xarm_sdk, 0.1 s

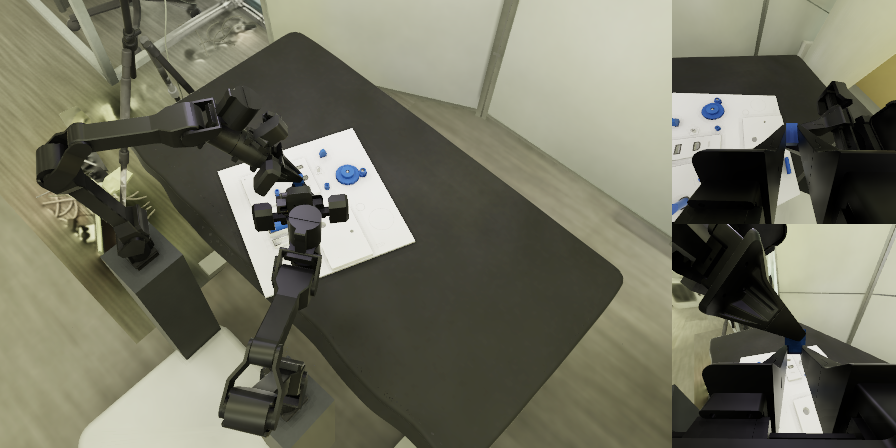R 290 -12 238, 63 76 -18, 77 -64 1, 12. L 298 0 261, 44 -68 -59, -60 -71 38, 9. Camera -127 -505 1178, 37 35 -86, 68 -73 0
right.set_servo_cartesian([289.6, -11.5, 238.3, 175.7, -79.7, 54.5])
right.set_gripper_position(121)
left.set_servo_cartesian([297.9, 0.1, 261.0, 147.2, -45.9, -15.2])
left.set_gripper_position(91)

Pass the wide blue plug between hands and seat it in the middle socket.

right.set_servo_cartesian([289.6, -11.7, 238.5, 175.8, -79.5, 54.5])
right.set_gripper_position(0)
left.set_servo_cartesian([297.7, -0.1, 261.1, 147.3, -45.7, -15.2])
left.set_gripper_position(263)
